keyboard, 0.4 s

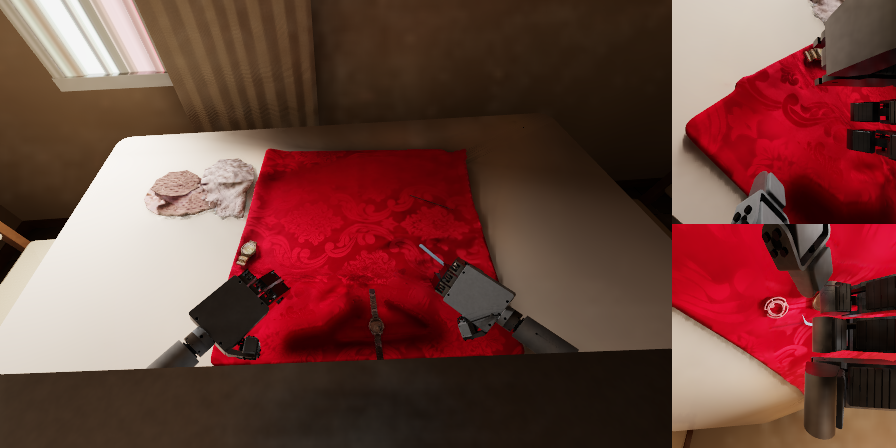R 298 675 321, 32 84 43, 36 31 -88, 0, tips -61 -85 118, -59 -91 115, -32 -94 96, -6 -90 64. L -178 625 235, -7 100 3, 21 -1 98, 85, tips -58 67 139, -77 161 130, -56 189 129, -11 105 32. Base. Camera 717, -1 78 62, 100 2 0

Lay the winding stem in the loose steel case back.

R> d4 w14 l3
